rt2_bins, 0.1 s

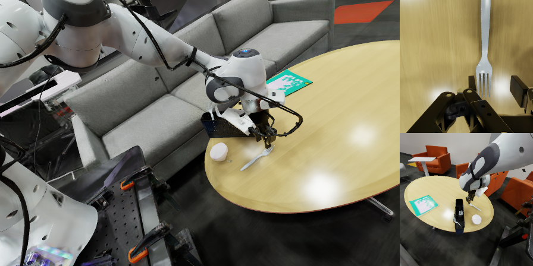R 604 95 58, -3 -2 -100, -3 100 -2, 48. Camera 321 -388 618, 13 79 -60, 85 -40 -33

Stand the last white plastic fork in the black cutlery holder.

0 128 128 128 129 128 128 116
